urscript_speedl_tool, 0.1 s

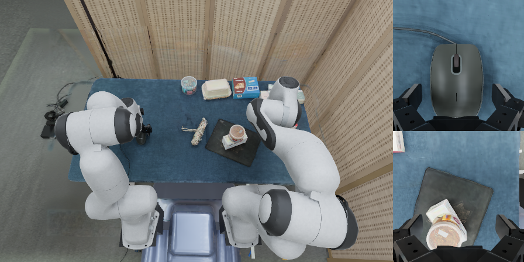R 329 950 521, 0 100 0, -13 0 -99, 85. L -309 1184 595, 0 100 0, 99 0 13, 82. Camera 1210, 1 88 47, 100 -1 0

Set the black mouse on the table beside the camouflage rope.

speedl(in_tool([0.000, 0.000, 0.000, 0.00, 0.00, 0.00]), a=5) # right
rq_move(0) # right
speedl(in_tool([-0.003, 0.002, 0.026, -0.02, -0.02, 0.00]), a=5) # left
rq_move(40) # left
